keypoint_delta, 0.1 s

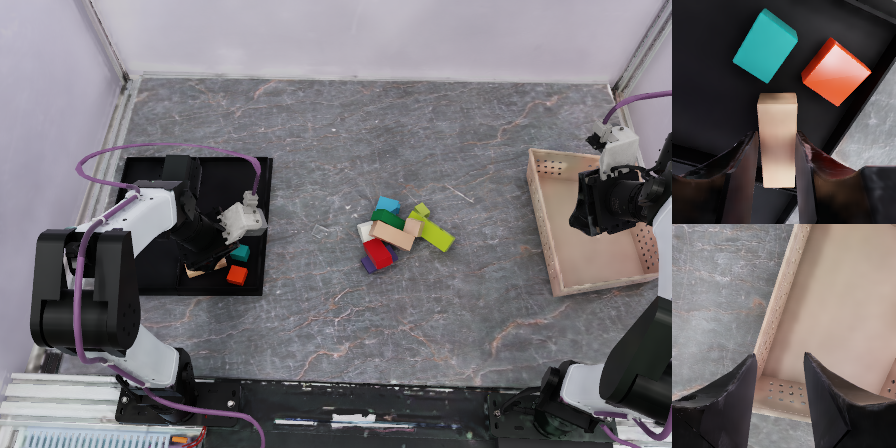R 401 795 468, -25 77 59, 94 5 34, 34. L -248 922 449, 28 95 12, 36 1 -93, 23. Camera 955, -1 87 50, 100 1 0

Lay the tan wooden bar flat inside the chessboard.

R500500500496500498505501501 L497511495497498522513499478
